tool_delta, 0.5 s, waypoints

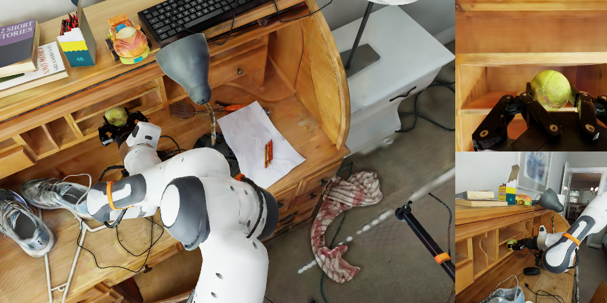R -326 972 660, -47 30 83, -87 -2 -49, 61. Camera 1311, 0 87 49, 100 0 0

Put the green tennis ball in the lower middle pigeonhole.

R494492542502499499460
